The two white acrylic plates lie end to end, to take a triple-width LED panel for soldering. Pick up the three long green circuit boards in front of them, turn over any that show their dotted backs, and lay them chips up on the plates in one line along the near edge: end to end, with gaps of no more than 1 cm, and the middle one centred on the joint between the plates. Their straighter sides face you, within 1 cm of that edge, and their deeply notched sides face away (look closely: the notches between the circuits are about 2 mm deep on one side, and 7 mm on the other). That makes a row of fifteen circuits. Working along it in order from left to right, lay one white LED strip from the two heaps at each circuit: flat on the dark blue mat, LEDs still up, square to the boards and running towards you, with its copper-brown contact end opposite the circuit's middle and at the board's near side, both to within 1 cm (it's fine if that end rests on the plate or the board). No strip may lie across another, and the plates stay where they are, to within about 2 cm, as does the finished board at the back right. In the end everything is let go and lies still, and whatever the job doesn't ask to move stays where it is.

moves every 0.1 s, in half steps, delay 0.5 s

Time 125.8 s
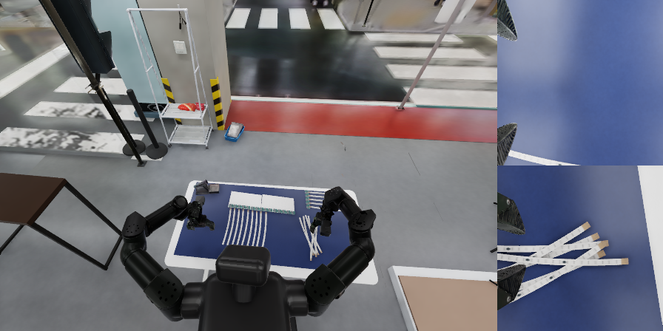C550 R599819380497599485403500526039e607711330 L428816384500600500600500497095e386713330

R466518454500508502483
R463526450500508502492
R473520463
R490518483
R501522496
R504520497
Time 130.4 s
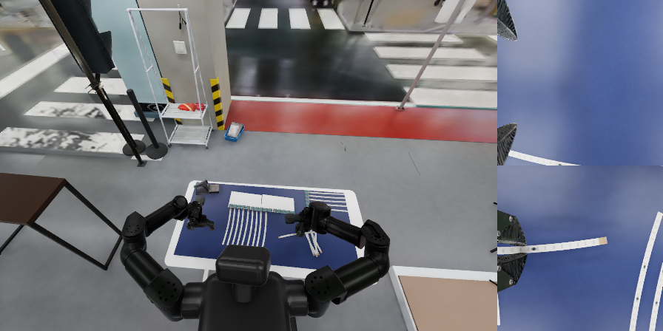C550 R569816380485599499493499600009e617710317 L428816384500600500600500497095e386713330

R429510509497582504500e451554525
R431510513496590503500e458552516
R425510514496602503500e461556507
R427514512494608501500e462560501
R436518502490604499500e464558499
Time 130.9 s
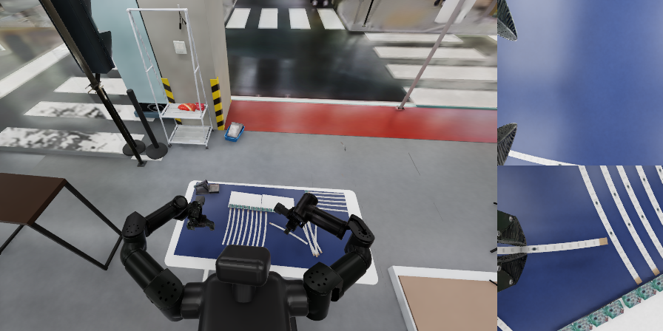C550 R552817384488599512562498579009e606722327 L428816384500600500600500497095e386713330

R443522493490588499500e464552499
R454518490494552501500
R469510494498530502500
R486506498500514500500
R492502497e499496504
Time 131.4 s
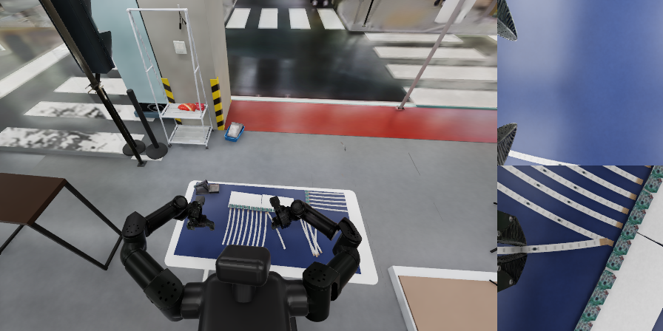C550 R538817390494598520595500532009e599731330 L428816384500600500600500497095e386713330

R496502499e501492504
hold
hold
hold
R500520498498502500500
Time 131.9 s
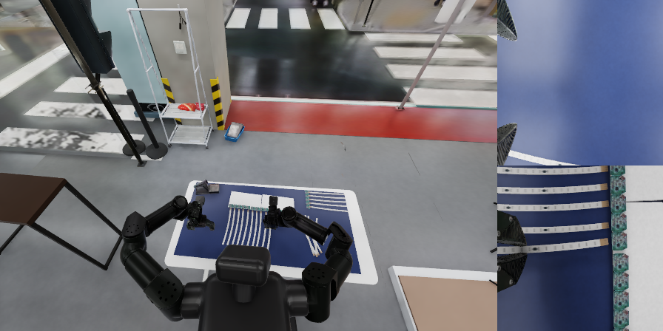C550 R530820390503599517599500484009e593740330 L428816384500600500600500497095e386713330

R498538498
R500540502
R499532506
R502516512e494488515
R500506512e496484517
R501500510
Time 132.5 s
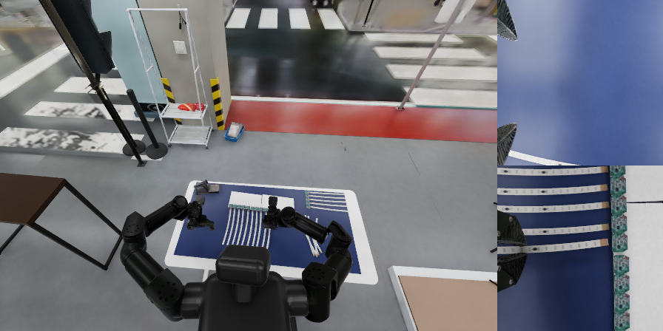C550 R529822391503599517599500483009e593739331 L428816384500600501600500497095e386713330

hold
hold
hold
hold
hold
